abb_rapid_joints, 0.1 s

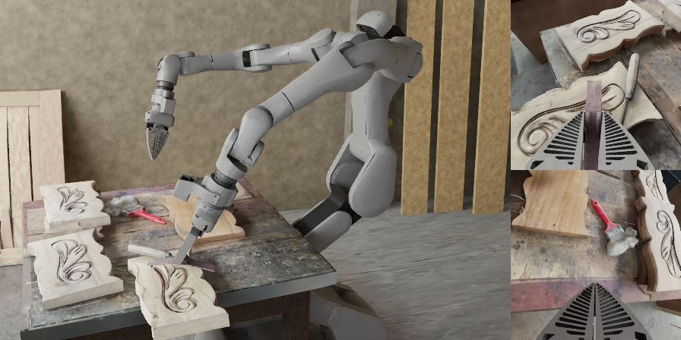R joints -24 -62 -57 -67 4 5 72, 638 -362 124, 29 34 -89, 95 0 31, 0. L joints -23 38 149 -60 -108 27 -23, 708 331 88, 42 -21 -88, -44 -90 1, 28. Camera 1000 1686 821, -32 -88 -34, -94 34 0
T_ROB_R: MoveAbsJ [-24.4,-61.8,-57.1,-67.0,3.9,4.9,72.2], vmax, fine, tool0;
T_ROB_R: g_MoveTo 0.0;
T_ROB_L: MoveAbsJ [-23.4,37.9,149.1,-59.6,-108.3,27.4,-22.9], vmax, fine, tool0;
T_ROB_L: g_MoveTo 27.6;

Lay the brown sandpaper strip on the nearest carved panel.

T_ROB_L: MoveAbsJ [-18.4,34.7,148.7,-50.6,-106.2,26.3,-29.1], vmax, fine, tool0;
T_ROB_L: g_MoveTo 16.7;
